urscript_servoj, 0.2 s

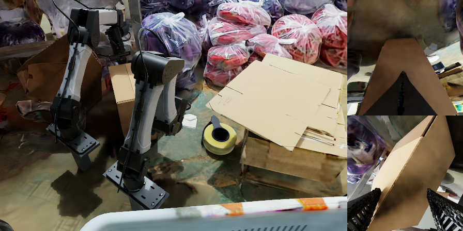R joints 10 119 25 49 -56 108, 280 30 178, 25 88 -41, -87 2 -50, 93. L joints 25 144 122 -84 16 -27, 398 293 207, -14 -36 -92, 81 -57 10, 0. Camera -252 -512 929, 55 44 -71, 62 -79 0
servoj([0.1712, 2.0731, 0.4310, 0.8533, -0.9727, 1.8785]) # right
rq_move(2) # right
servoj([0.4279, 2.5183, 2.1372, -1.4707, 0.2745, -0.4770]) # left
rq_move(255) # left

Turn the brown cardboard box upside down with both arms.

servoj([0.2251, 2.1193, 0.4701, 0.9385, -0.9116, 1.9430]) # right
rq_move(0) # right
servoj([0.4272, 2.5132, 2.0822, -1.4565, 0.2817, -0.4755]) # left
